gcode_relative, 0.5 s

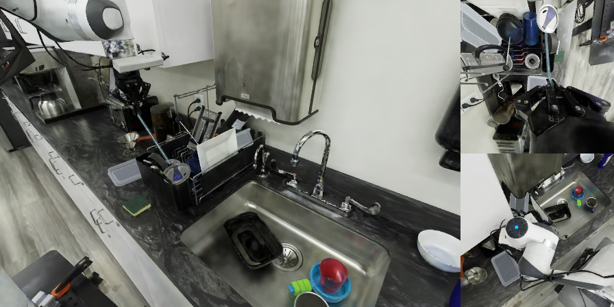R 521 205 481, 2 1 -100, -98 21 -2, 9. Camera 67 -451 742, 72 46 -51, 52 -85 -3

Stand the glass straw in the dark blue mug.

G91 G1 X-31.9 Y-41.1 Z75.2 A7.7 B-1.8 C-2.3 S0.0
